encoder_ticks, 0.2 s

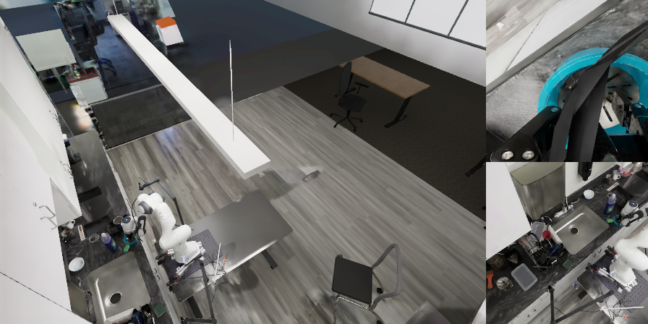R joints -87 36 26 -130 -55 169 21, 339 -427 175, 17 -12 -98, 57 82 0, 33. Camera 81 1093 2381, -38 -58 -72, -84 54 0
1057,2458,2347,563,1424,3971,2283,33

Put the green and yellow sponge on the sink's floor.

1007,2428,2404,543,1452,3941,2255,34
